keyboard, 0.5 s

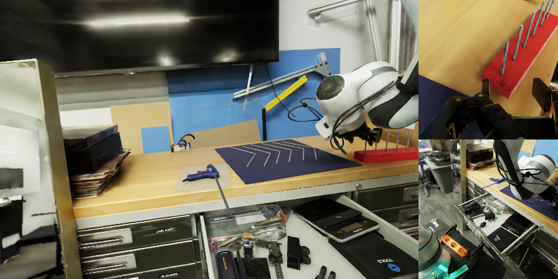R 525 211 701, 65 58 50, 61 0 -79, 51. Camera 298, -2 23 97, 100 7 0

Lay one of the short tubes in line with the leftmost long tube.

> d12 f11 w9 x23
